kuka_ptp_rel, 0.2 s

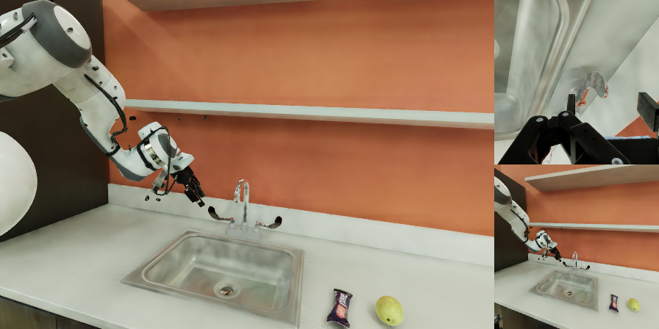R joints 41 48 -38 -95 -11 152 94, 763 42 249, 39 -44 -81, 90 38 22, 65. Camera -81 -349 551, 96 25 -16, 26 -96 6

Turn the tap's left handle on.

PTP_REL {A1 -0.14, A2 0.42, A3 -0.11, A4 0.25, A5 0.11, A6 0.05, A7 0.09}
GRIP(65.3)
